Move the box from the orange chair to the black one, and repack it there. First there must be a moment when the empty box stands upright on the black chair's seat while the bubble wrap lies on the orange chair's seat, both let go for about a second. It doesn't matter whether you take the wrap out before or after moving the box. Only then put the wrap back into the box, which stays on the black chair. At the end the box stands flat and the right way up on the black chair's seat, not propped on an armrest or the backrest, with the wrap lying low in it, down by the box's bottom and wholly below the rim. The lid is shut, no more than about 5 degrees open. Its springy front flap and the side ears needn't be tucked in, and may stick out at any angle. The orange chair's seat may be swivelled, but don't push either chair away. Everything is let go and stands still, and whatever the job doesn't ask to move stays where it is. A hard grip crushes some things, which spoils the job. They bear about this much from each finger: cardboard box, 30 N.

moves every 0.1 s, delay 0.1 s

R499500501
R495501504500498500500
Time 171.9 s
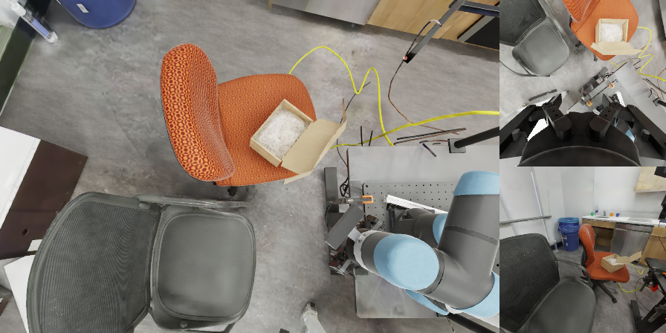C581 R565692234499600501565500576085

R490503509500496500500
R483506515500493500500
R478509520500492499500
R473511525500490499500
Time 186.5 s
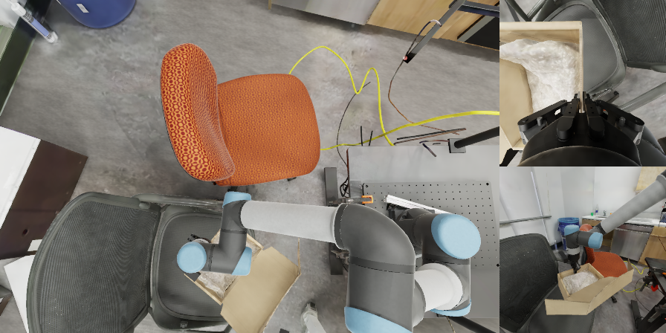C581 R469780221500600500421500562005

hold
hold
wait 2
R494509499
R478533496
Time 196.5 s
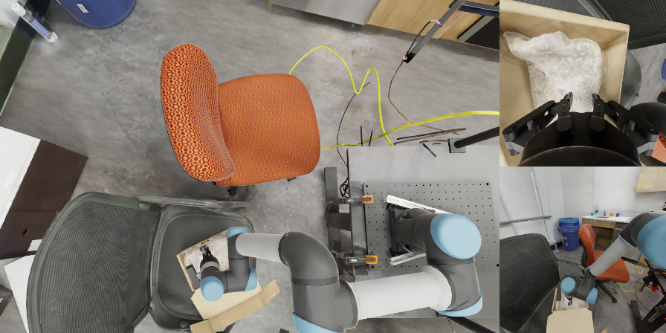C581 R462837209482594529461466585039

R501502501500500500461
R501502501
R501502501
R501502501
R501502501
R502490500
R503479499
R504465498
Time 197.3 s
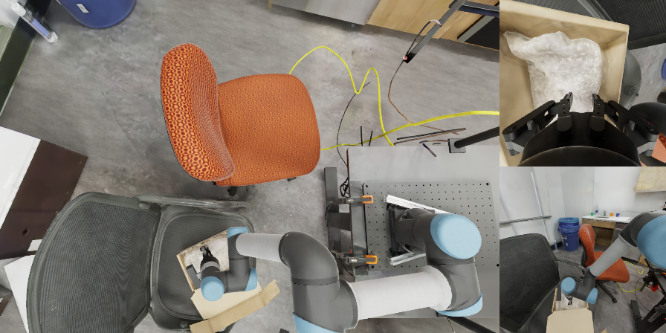C581 R462836209482594529461466585039

R502458497
R502453497
R502452496
R502452496
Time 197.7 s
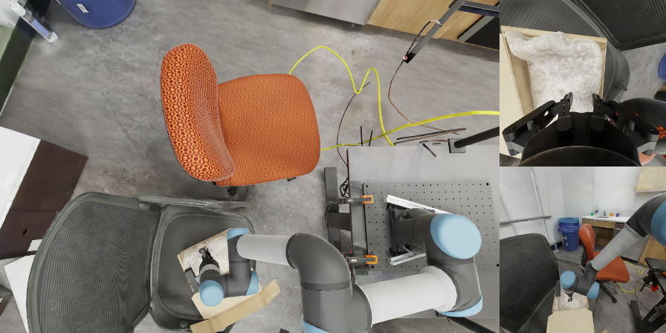C581 R463823208482594529461466585039

R502451496
R507452498499497500490
R513453500499495499490
R526454506497489498490
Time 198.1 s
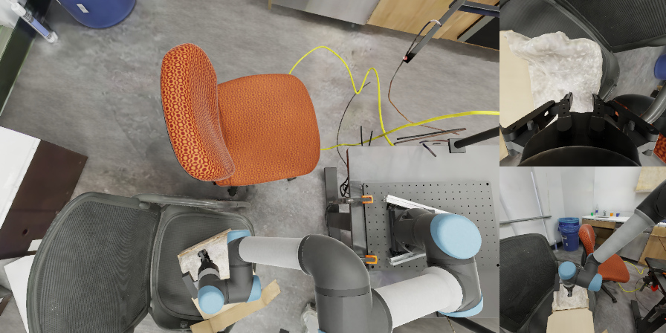C581 R465807207482594529459467585039

R536453511496486497490
R541454514494483497490
R539456513495484497490
R530464511496487498490
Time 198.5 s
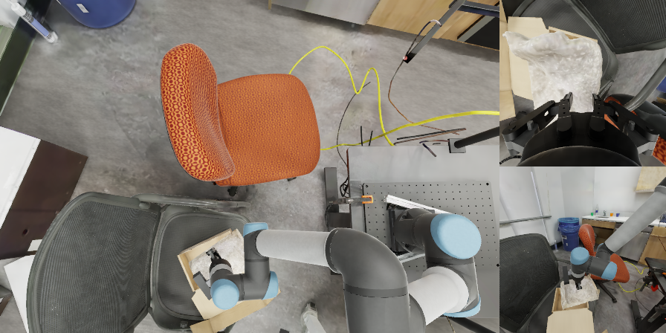C581 R478793211482596520443473578039

R524471509497490498490
R511483505498495499490
R505490502
R499496500
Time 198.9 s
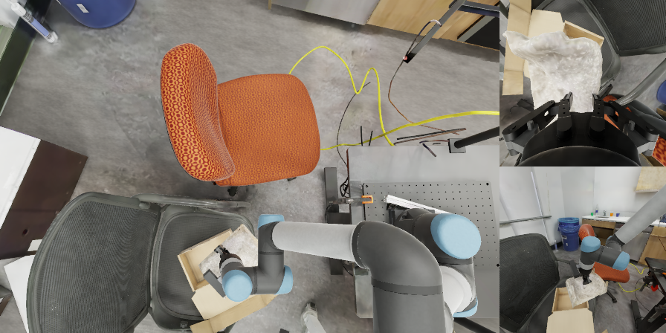C581 R486785213483597515434478572039

R499496501
R499497501
R499497500
R500497500
R500498500
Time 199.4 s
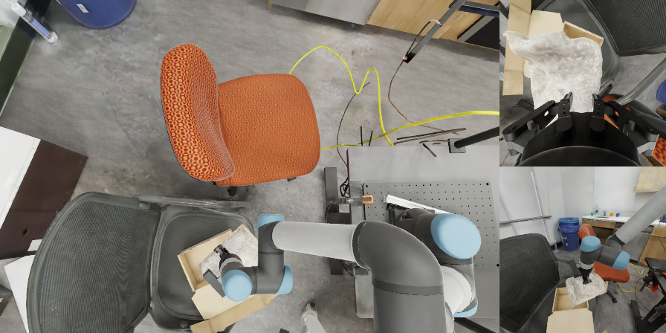C581 R486784214483597515434477572039

hold
hold
hold
R504504511
R515516538500499499490
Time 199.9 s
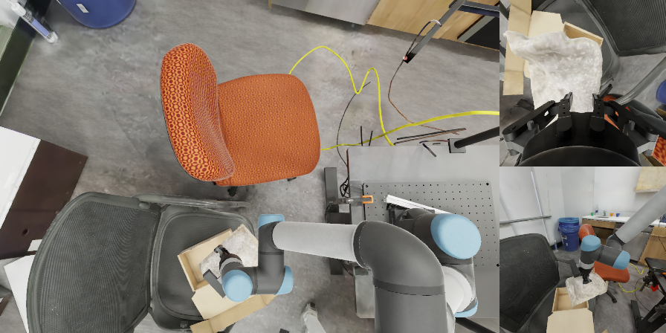C581 R486784214483597515434477572039

R534530573499498499490
R556540598499497498490
R575542605498497498490
R586537596499496499490
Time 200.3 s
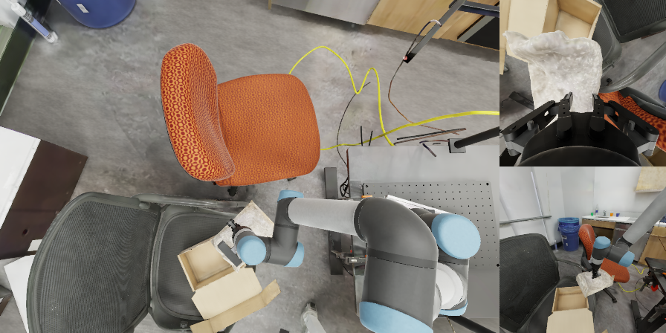C581 R499793240483598514432479570039

R587528578499496500490
R575519555499497500490
R551511532
R524506513
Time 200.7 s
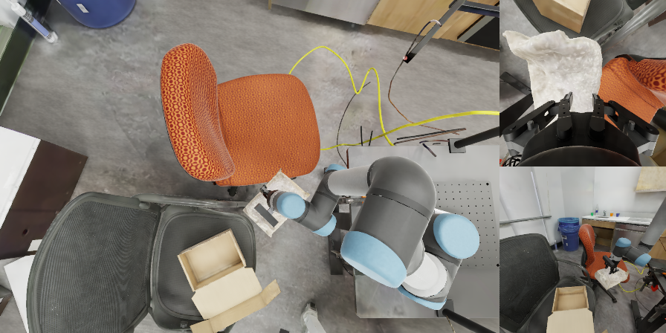C581 R527802266483598512429479568039

R507504502
R502503499
R502503499
R501502499
R501502499
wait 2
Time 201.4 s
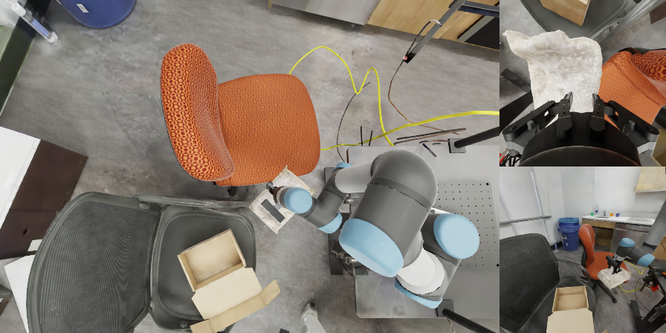C581 R531803268483598511429480568039

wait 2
R497504509500499500490
R490513535500498499490
R483525571500497499490
R483537606499496498490
R491544627499495499490
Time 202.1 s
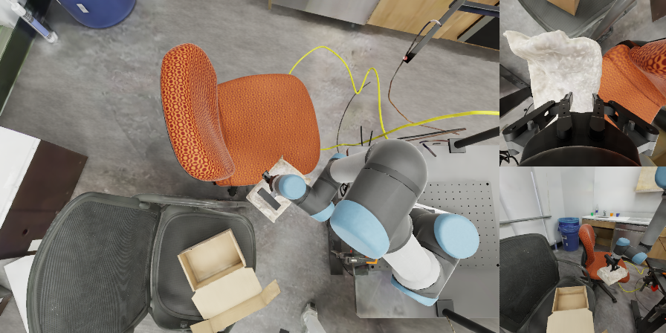C581 R526809284484598511427481566039

R504547636498495499490
R516545628499496500490
R522538606499497500490
R519525569
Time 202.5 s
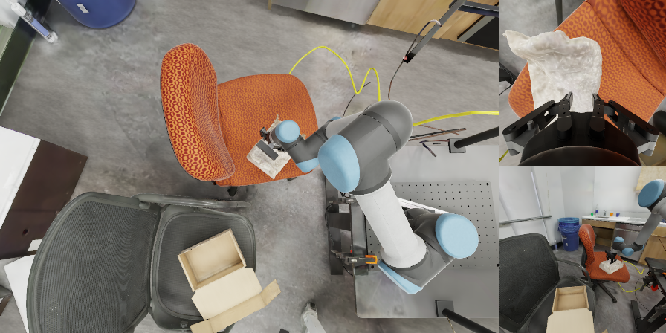C581 R527825330484598508423483562039

R511511532
R504503509
hold
hold
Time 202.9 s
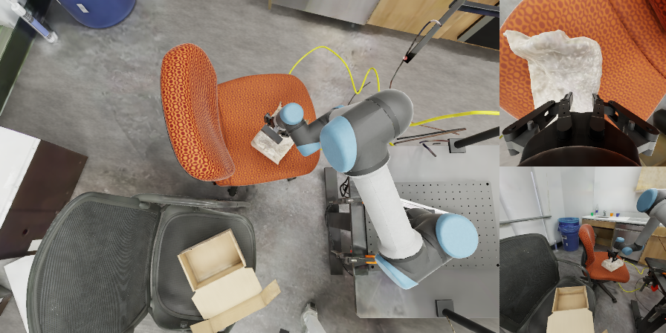C581 R531829342484598508423483561039

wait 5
R500505500499499500490
R500509501
R500509501
R500506501
R500504500
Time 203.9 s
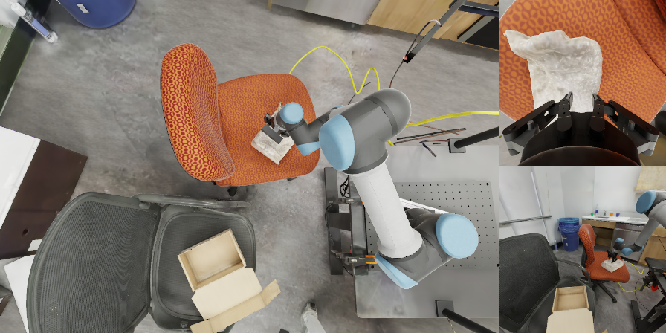C581 R531832342484598507422483560039

R500503501
hold
R499500501500500500529
R499500500500500500529
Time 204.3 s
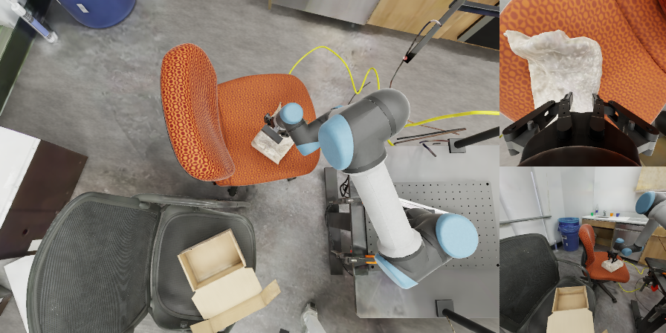C581 R531833343484598507422483560039

R500500500500500500529
R500500499500500500523
R500500499500500500510
hold
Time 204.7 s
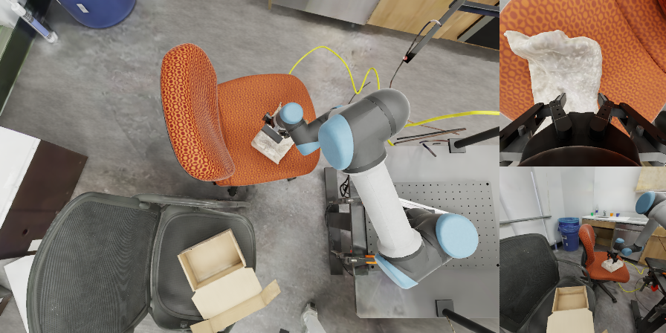C581 R531833343484598507422483560068

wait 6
R502491498
R504481497
R505473497
R505472499
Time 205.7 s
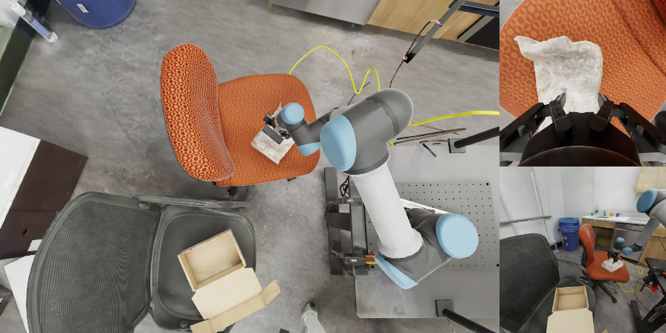C581 R532829341484599507422484560068

R503481500
R501490502
R500497503
R500497503
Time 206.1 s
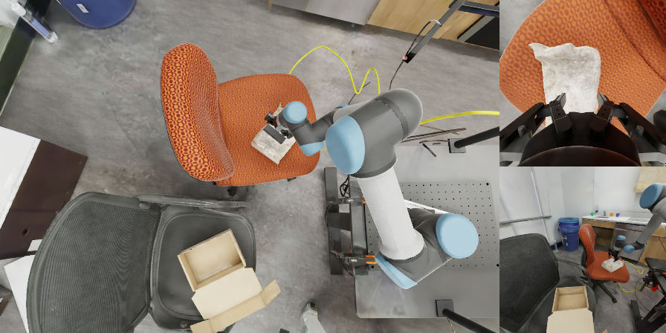C581 R533824341484599507422484560068

R500497503
R500497503
R500497502
R500498502
R500499501
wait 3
R499505501
R498511502500501501500
R497517502500501502500
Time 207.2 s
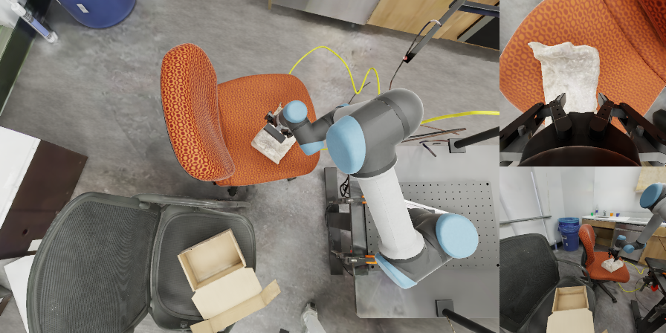C581 R533824341484598507422483560068

R498517501
R498517500
R498518500
R498518500
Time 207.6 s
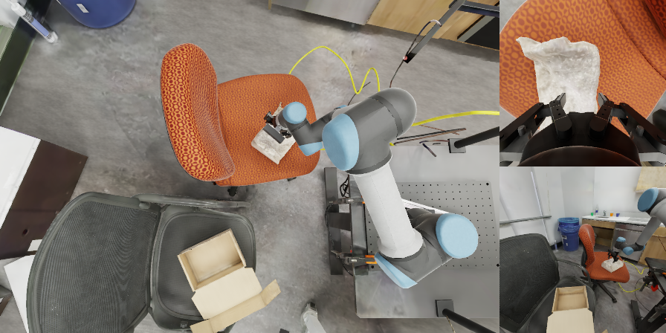C581 R532829342482598507423481561068

R498515499
R499511499
R499507498
R500505498
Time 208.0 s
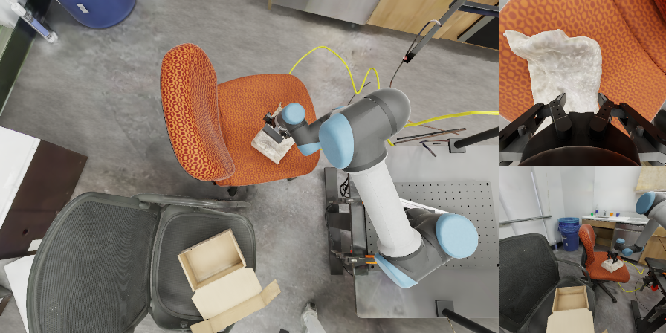C581 R531833343482598507423481561068

R500503497500500500460
R500503497500500500460
R500503498500500500460
R500502498500500500460
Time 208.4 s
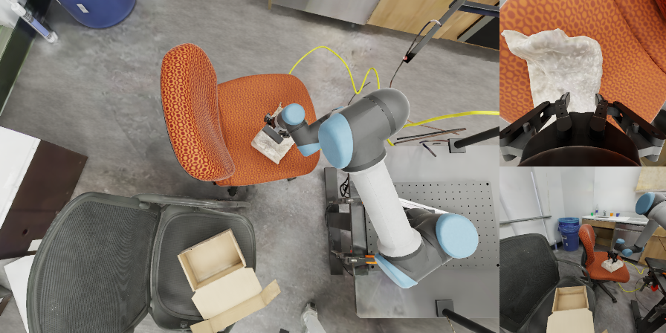C581 R531833343482598508423481561045

R500502499500500500461
R500501499500500500461
R500501499500500500461
hold
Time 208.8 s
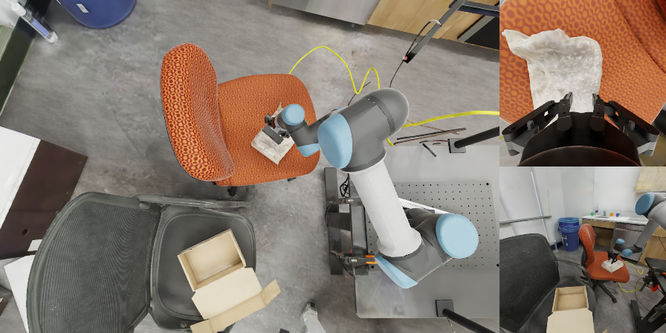C581 R531834342482598508423481561039

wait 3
R501490498
R501480497
R500466488500502500490
R498459481502504501490
R497454468503507502490
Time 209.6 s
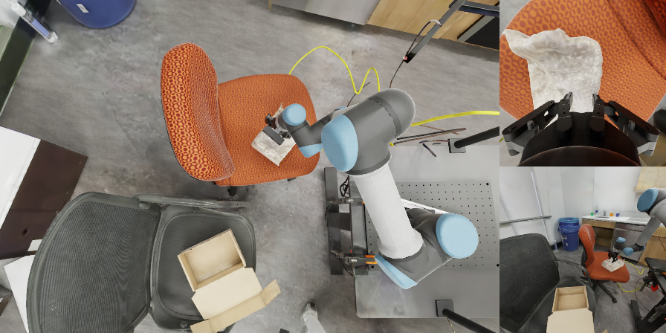C581 R532827339482598508424482562039

R496454463504509502490
R496454459503510502490
R496454460504510502490
R496454459504509503490
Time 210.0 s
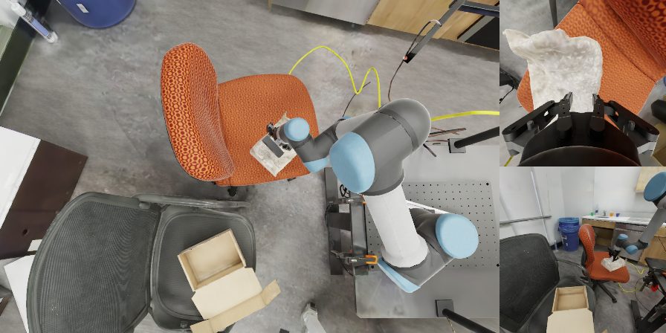C581 R531813325482598512431479569039

R496454459504509503490
R496454459503509503490
R497454459504510503490
R497455458504510503490
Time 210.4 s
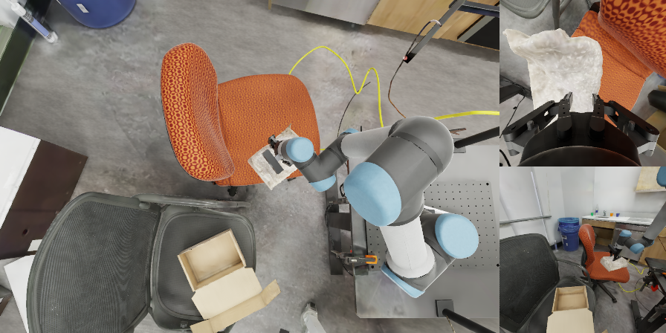C581 R531798309481597518440474576039

R497455458504510502490
R496455458503509502490
R496454458503509502490
R497458461503509503490
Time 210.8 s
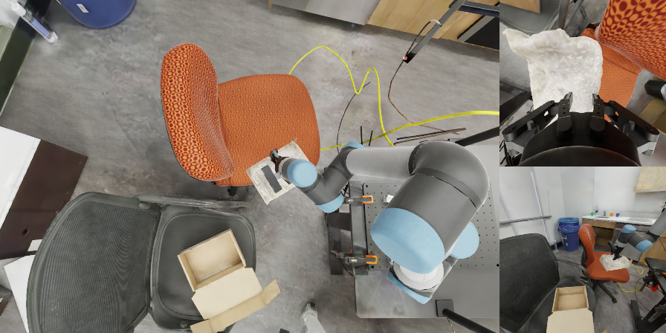C581 R530783293482596524450471582039

R497461465503508503490
R498470473503506502490
R498475479502505502490
R499485489501503501490
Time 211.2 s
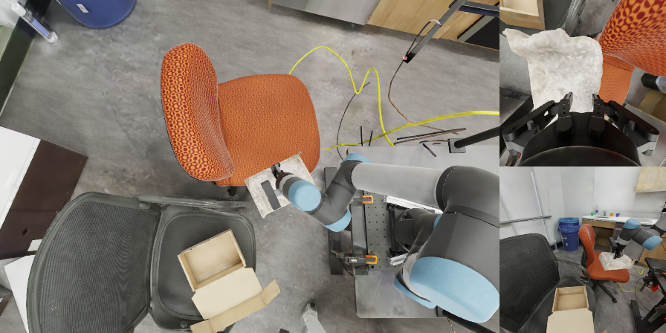C581 R530772281482594528459467585039

R499491496
R499496501
R498496501
R498496501
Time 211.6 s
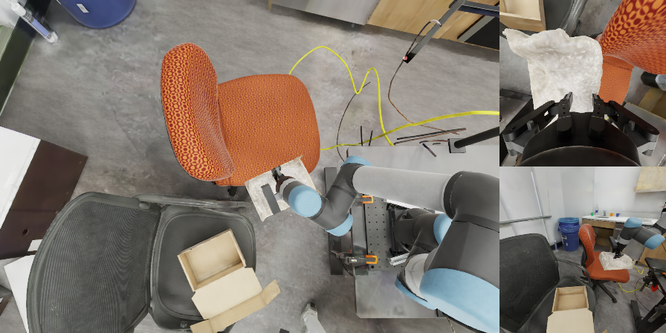C581 R530770279483594528460467586039

R498496502
R499497502
R499498501
hold
hold
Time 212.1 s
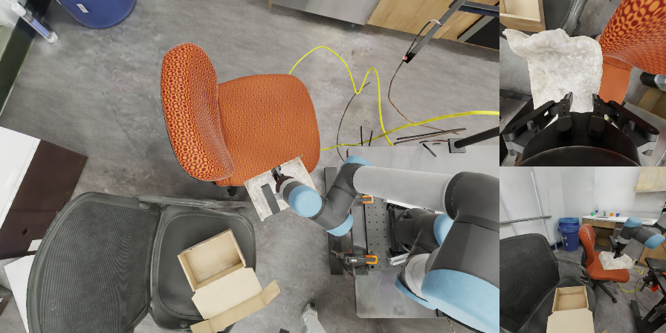C581 R530769279482594529460466585039

hold
R494501499
R478505494
R454513484
R432522469
R416532453
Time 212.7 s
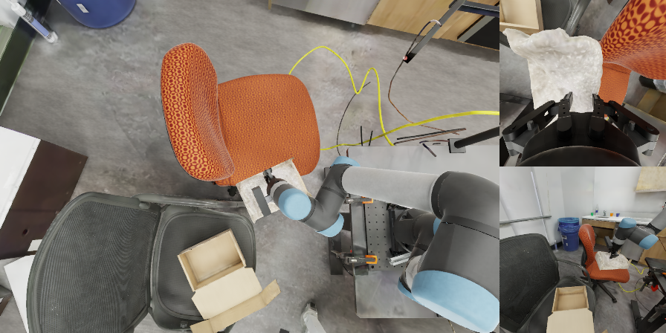C581 R519771276482594529461466585039

R408540435
R407548419
R414553404
R426556396500499499490
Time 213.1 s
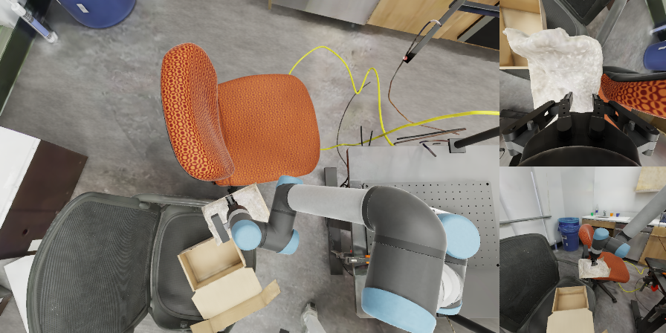C581 R487784252481594529461466585039

R442555395
R458551404501499500490
R474542422
R487529449
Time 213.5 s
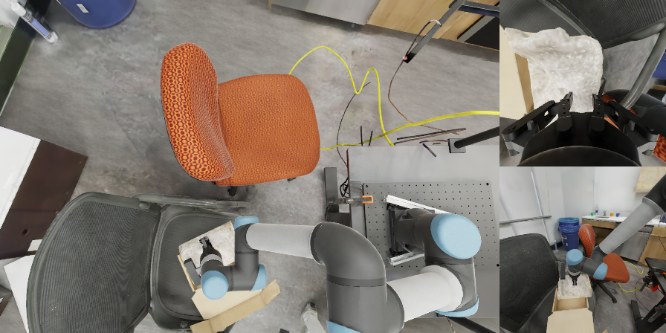C581 R466801217481594529460465585039

R497516476
R501508493
R503505499
R503505499
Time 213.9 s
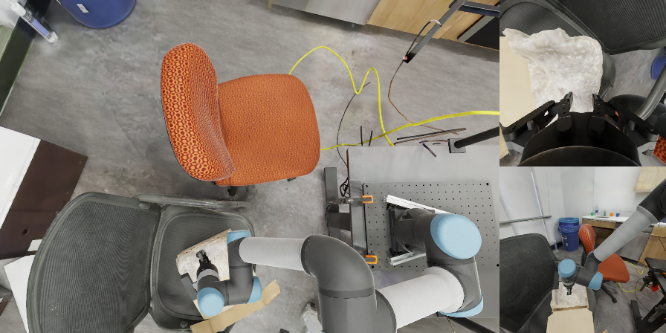C581 R464805207480593530460465585039

R503506499
R503505499
R502504499
R501502500
hold
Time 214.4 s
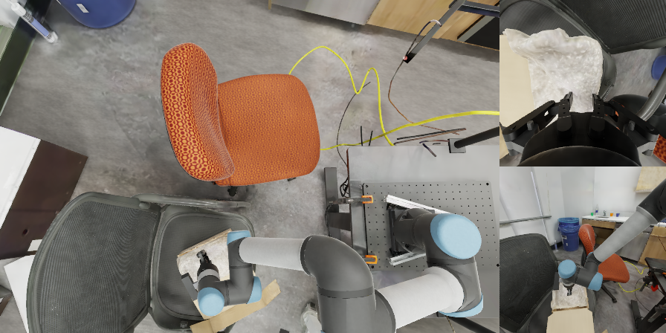C581 R464806207481594530460465585039

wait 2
R500506500
R500512500
R500517501499499500490
R499515501
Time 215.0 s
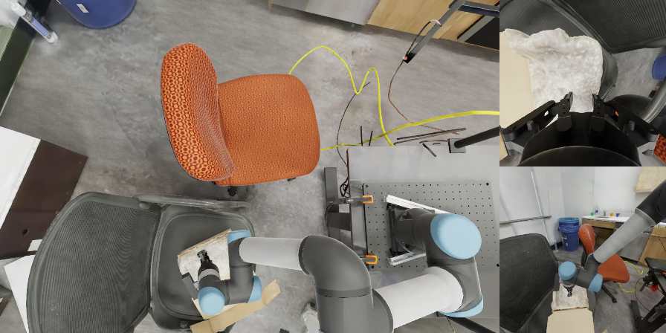C581 R464809207481594530460465585039

R498515501
R498515501
R498517502
R499518502
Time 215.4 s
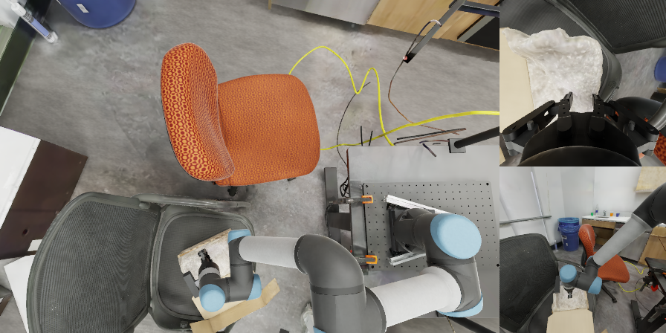C581 R464814207481594529459466585039

R500519503
R500520503
R500518502
R500518502
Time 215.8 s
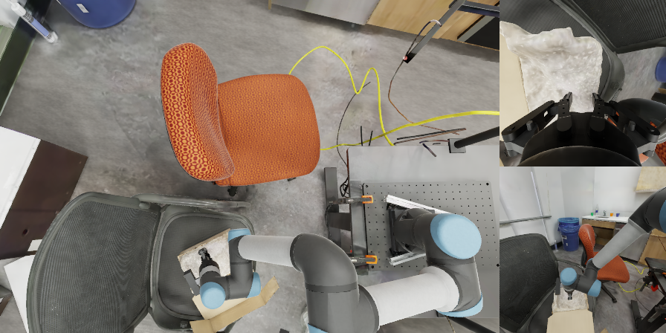C581 R463820208480594529459465585038

R500518502500500499464
R499518502500500500473
R499518502500500500485
R500500500
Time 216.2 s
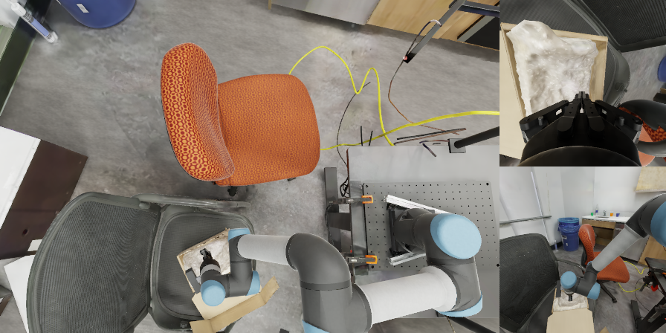C581 R463826208481594529459466584001

R500500500
R500497500
R499503501
R499498501
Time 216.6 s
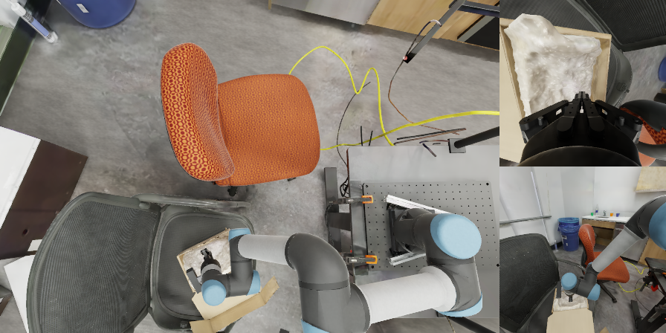C581 R464827208481594529459466584001

R498498501
R499498500
R499498499498500499499
R500499498
R500499497497500499499
R499498497
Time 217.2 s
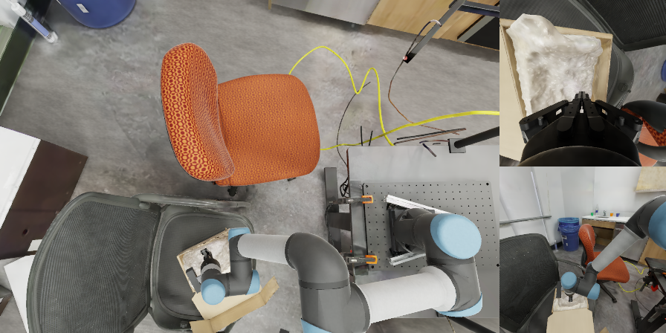C581 R464827207482595527458468585001

R500497497497500499499
R500497497
R500497497497500499499
R499497497497500499499
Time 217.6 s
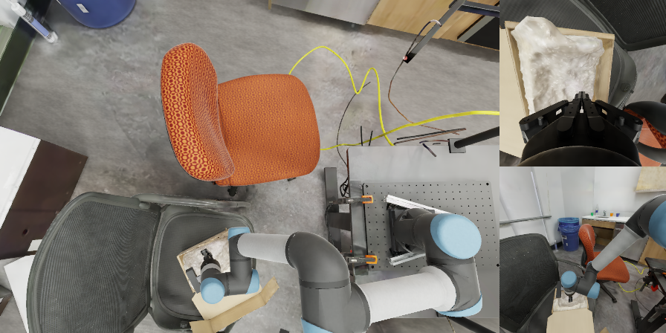C581 R464827206483595525458471586001

R499497496497500499499
R499497497497500499499
R499496497
R499496497497500499499
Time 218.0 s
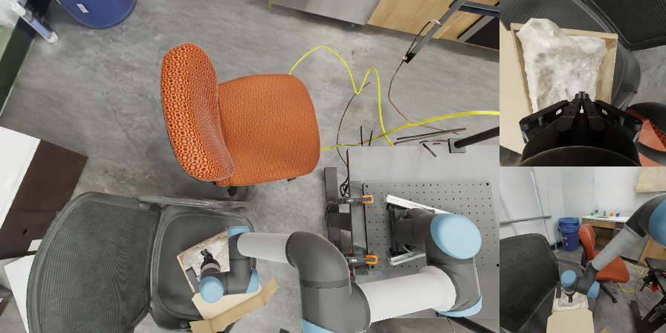C581 R465828205485597521458474587001

R499496497
R499497497497500499499
R498496497
R498495497497500500499
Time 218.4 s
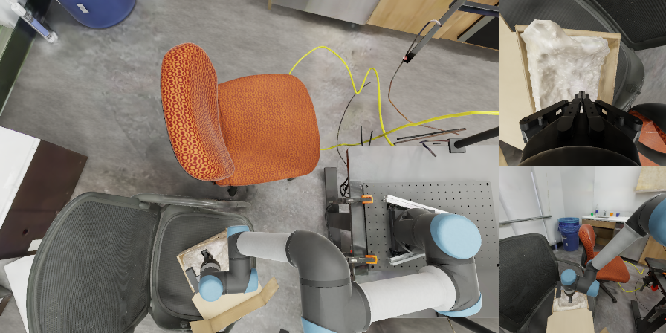C581 R465828204486597519457477587001

R498495497
R498495497497500499499
R499496497
R499496497497500499499
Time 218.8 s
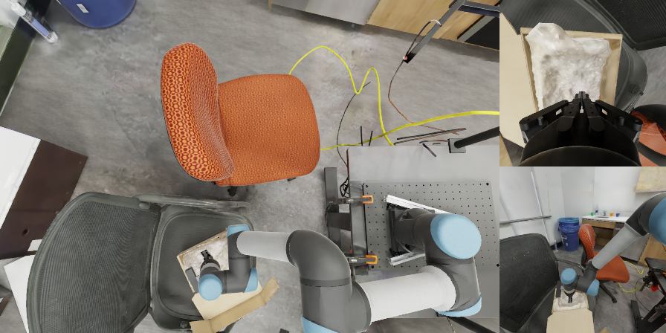C581 R465828203488598516457480588001

R498496497
R498496497497500499499
R499496497
R499496497497500499499
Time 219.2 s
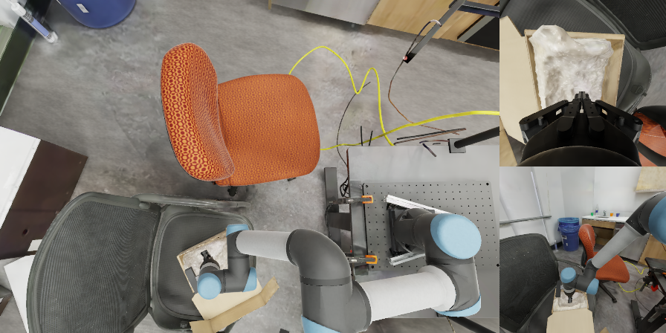C581 R466827202489599513457483589001

R498496497497500500499
R498496496497499499499
R499496497497499499499
R499496497
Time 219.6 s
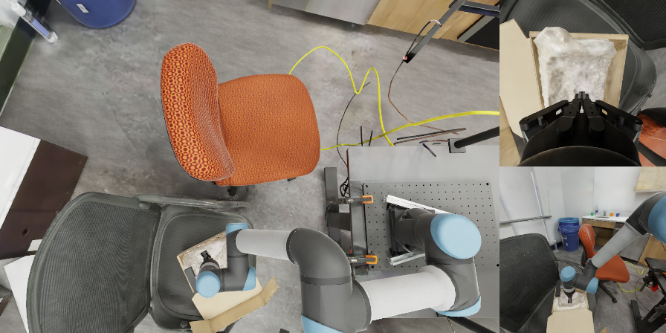C581 R466828201491599510456487589001

R498495498497500500499
R498496497
R498496497497500499499
R499496497
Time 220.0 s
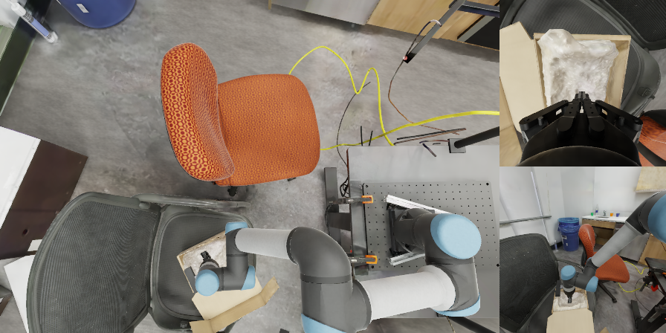C581 R466827200491599507456490589001

R499496498
R499496498498500500499
R499496497497500499499
R499496496497500499499
